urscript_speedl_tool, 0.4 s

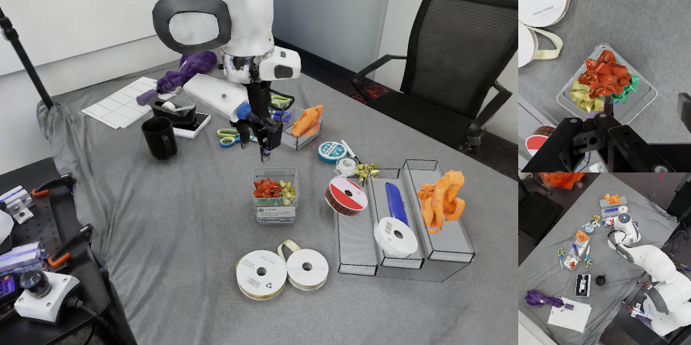R -31 423 541, 0 100 -1, -65 0 76, 61. Camera 606, -4 67 74, 100 5 0

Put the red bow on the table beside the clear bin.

speedl(in_tool([-0.007, -0.029, 0.072, 0.00, 0.00, 0.00]), a=5)
rq_move(78)
